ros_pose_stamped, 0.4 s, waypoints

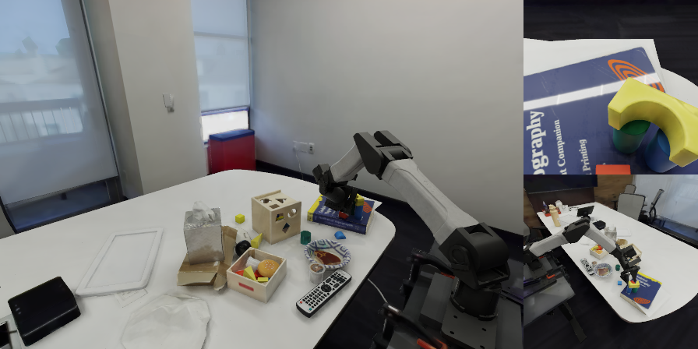R 427 -398 68, -8 -81 -58, -100 10 0, 54. Camera 42 539 602, 61 -71 -36, -76 -65 -2
pose: {position: {x: 0.4267, y: -0.3982, z: 0.0680}, orientation: {x: 0.596, y: -0.657, z: 0.310, w: 0.341}}
gripper: {position: 0.0544}

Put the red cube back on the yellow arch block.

pose: {position: {x: 0.4254, y: -0.4014, z: 0.0655}, orientation: {x: 0.597, y: -0.657, z: 0.309, w: 0.342}}
gripper: {position: 0.0540}
